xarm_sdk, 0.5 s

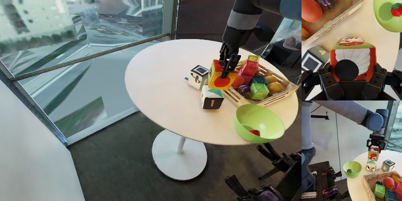R 558 -26 188, 0 0 -100, -73 69 0, 68. Camera 320 451 501, 58 -38 -72, -55 -84 0
arm.set_servo_cartesian([557.9, -26.1, 187.7, 179.8, 0.0, -133.5])
arm.set_gripper_position(681)

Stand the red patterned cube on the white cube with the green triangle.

arm.set_servo_cartesian([557.9, -26.2, 156.3, 179.7, 0.0, -133.5])
arm.set_gripper_position(285)
